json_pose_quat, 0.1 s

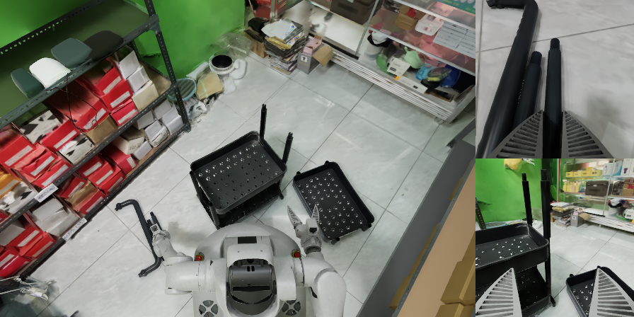R 338 -267 529, 93 -1 -38, -2 -100 0, 119. L 391 545 27, 46 27 -85, 51 -86 0, 25. Camera -138 21 1786, 52 1 -85, -3 -100 -3
{"right": {"position": [0.338, -0.267, 0.529], "rotation": [0.002, 0.830, -0.008, 0.558], "gripper": 0.119}, "left": {"position": [0.391, 0.545, 0.027], "rotation": [0.073, -0.926, -0.257, -0.266], "gripper": 0.025}}

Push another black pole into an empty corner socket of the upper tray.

{"left": {"position": [0.390, 0.547, 0.035], "rotation": [0.075, -0.926, -0.257, -0.265], "gripper": 0.000}}
